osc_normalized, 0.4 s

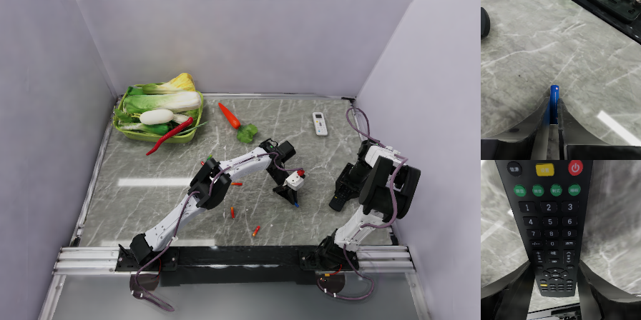R 244 -407 19, 0 0 -100, -62 -79 0, 48. L 205 -208 36, -70 -61 -37, -66 75 1, 9. Camera -181 20 953, 52 -3 -85, -1 -100 2

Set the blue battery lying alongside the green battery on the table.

[0.000, 0.000, 0.000, 0.000, 0.000, 0.000, 0.93, 0.003, -0.001, -0.002, -0.003, 0.006, 0.003, 1.00]
